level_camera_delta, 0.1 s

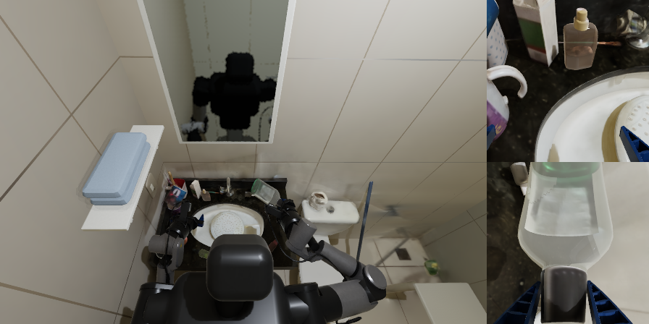R 202 933 530, -9 57 81, 34 -75 57, 39. L -249 1019 512, 12 59 80, 99 -1 -14, 101. Camera 1114, 1 76 65, 100 -1 0

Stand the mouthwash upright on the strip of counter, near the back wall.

R501490508502489484461
